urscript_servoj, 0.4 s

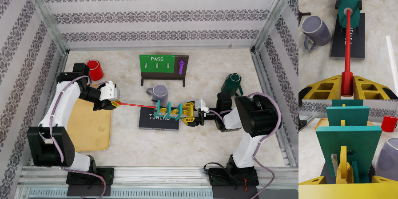R joints 7 105 23 55 -77 -32, 261 -109 89, 8 99 -12, 99 -7 9, 52. L joints -1 82 69 -71 48 91, 256 182 201, 8 -73 -68, -99 0 -11, 12. Camera -185 17 963, 51 3 -86, 1 -100 -3
servoj([0.1285, 1.8350, 0.4071, 0.9555, -1.3390, -0.5520]) # right
rq_move(114) # right
servoj([-0.0089, 1.4273, 1.2065, -1.2356, 0.8298, 1.5812]) # left
rq_move(221) # left

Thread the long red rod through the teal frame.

servoj([0.1408, 1.8416, 0.4056, 1.0000, -1.3643, -0.5399]) # right
rq_move(152) # right
servoj([-0.0335, 1.4276, 1.1761, -1.1987, 0.8533, 1.5797]) # left
rq_move(255) # left
